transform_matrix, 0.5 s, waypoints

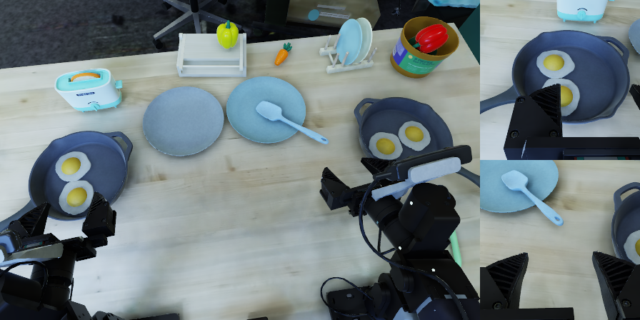R 273 -235 83, 90 14 -42, 15 -99 -2, 81. L 252 326 117, 95 8 -29, 9 -100 2, 87. Camera 58 25 655, 41 -5 -91, -13 -99 0
right matrix: 0.414 0.148 0.898 0.273 0.041 -0.989 0.144 -0.235 0.909 -0.022 -0.416 0.083; gripper: 0.081
left matrix: 0.289 0.089 0.953 0.252 0.042 -0.996 0.080 0.326 0.956 0.016 -0.292 0.117; gripper: 0.087

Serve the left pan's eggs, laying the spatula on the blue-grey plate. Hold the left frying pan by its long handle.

right matrix: 0.416 0.508 0.755 0.333 0.292 -0.860 0.418 -0.209 0.861 0.047 -0.506 0.107; gripper: 0.060
left matrix: 0.354 -0.407 0.842 0.259 -0.259 -0.908 -0.330 0.364 0.899 -0.101 -0.426 0.128; gripper: 0.075
